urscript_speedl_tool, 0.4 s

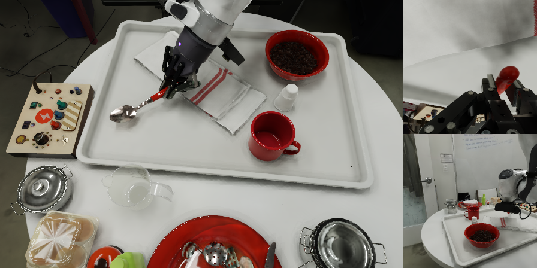R -85 506 373, -53 79 -30, 48 0 -87, 16. Camera 557, 0 89 45, 100 0 0

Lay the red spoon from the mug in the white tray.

speedl(in_tool([0.017, 0.002, 0.018, -0.01, 0.00, 0.00]), a=5)
rq_move(255)
